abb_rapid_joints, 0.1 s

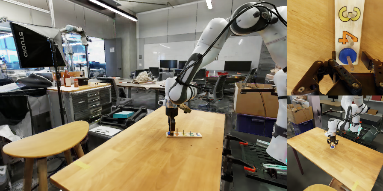R joints 16 28 -14 -129 17 156 -40, 532 -2 27, 0 0 -100, -47 88 0, 56. Camera 244 809 445, 50 -84 -21, -86 -51 0
MoveAbsJ [15.8,28.3,-14.1,-129.0,16.6,156.3,-39.6], vmax, fine, tool0;
g_MoveTo 55.6;

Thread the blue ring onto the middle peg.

MoveAbsJ [15.9,28.3,-14.2,-128.9,16.5,156.2,-39.4], vmax, fine, tool0;
g_MoveTo 51.0;
